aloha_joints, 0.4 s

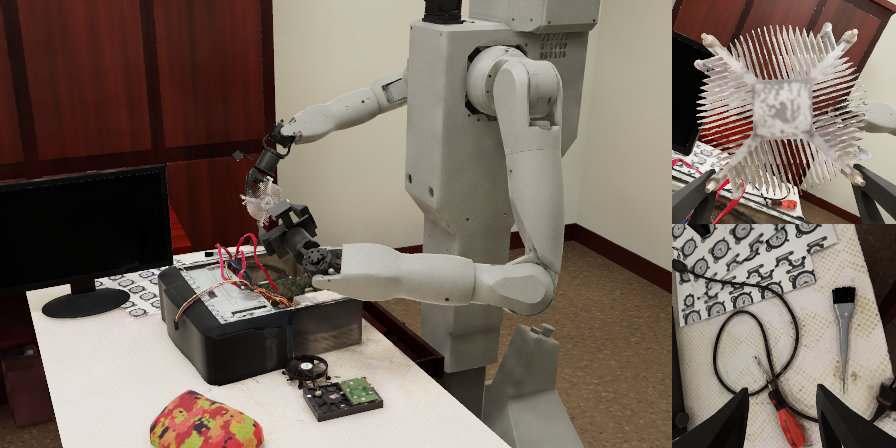R joints 44 -65 -25 111 -96 -39 -14, 451 -500 194, 58 20 -79, -13 -94 -33, 42. L joints 4 23 -19 -100 49 21 55, 508 10 304, 19 -95 24, -90 -7 44, 82. Torso joints -203. Base. Head 0 48. Camera 933 1580 881, -32 -88 -34, -94 34 0
[0.068, 0.397, -0.329, -1.753, 0.858, 0.362, 0.951, 0.91, 0.768, -1.127, -0.442, 1.936, -1.679, -0.674, -0.243, 0.46, -0.203, 0.000, 0.000, 0.000, 0.000, 0.830]

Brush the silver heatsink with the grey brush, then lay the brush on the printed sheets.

[0.068, 0.397, -0.329, -1.753, 0.858, 0.362, 0.951, 0.78, 0.710, -1.161, -0.287, 1.885, -1.594, -0.567, -0.293, 0.47, -0.203, 0.000, 0.000, 0.000, 0.000, 0.830]
